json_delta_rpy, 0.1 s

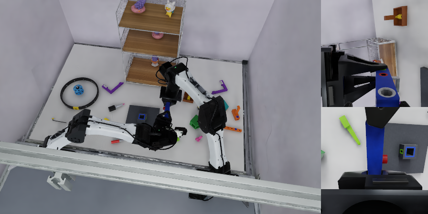R 293 -119 155, -6 17 -98, -5 98 17, 22. L 201 -127 192, 93 -18 -31, -29 13 -95, 44. Camera -390 -180 1202, 53 7 -84, 15 -99 1

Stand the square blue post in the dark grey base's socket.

{"right": {"grip": 0.00}, "left": {"position": {"x": 2.3, "y": 0.0, "z": -1.1}}}
